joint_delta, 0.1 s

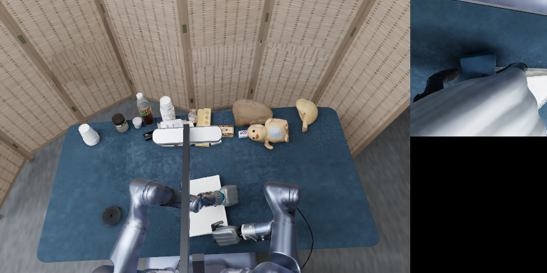R joints 72 -91 -42 -93 -99 71 -68, 221 -99 26, 36 7 -93, -18 98 0, 57, tips 15 78 127, 16 125 150, -9 77 98, -18 85 79, -40 99 85. L joints -110 -96 0 -80 6 15 71, 339 -91 54, 4 39 -92, 31 -88 -36, 38, tips -18 88 112, -3 122 139, 9 86 83, 29 82 79, 45 94 67. Camera -15 -37 1269, 50 1 -87, -1 -100 -2

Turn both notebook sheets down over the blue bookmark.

R497509497469500499471506t500500500i500500500 L500500500500500500500501i500501500
